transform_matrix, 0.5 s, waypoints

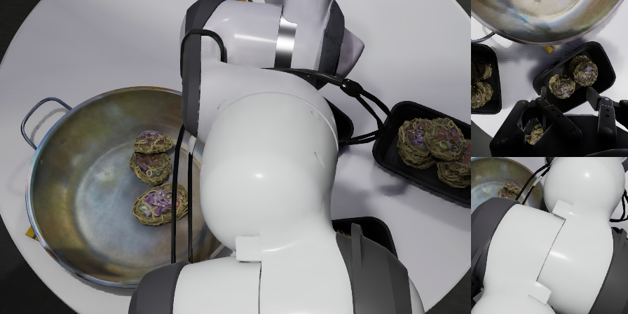R 604 -394 140, 0 0 -100, 94 -35 0, 70. Camera 141 -13 1105, 40 -25 -88, -53 -85 0
matrix: 0.345 0.939 -0.002 0.604 0.939 -0.345 0.003 -0.394 0.002 -0.003 -1.000 0.140; gripper: 0.070

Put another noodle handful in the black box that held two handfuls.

matrix: -0.258 0.966 -0.001 0.617 0.966 0.258 0.001 -0.236 0.001 0.000 -1.000 0.163; gripper: 0.069
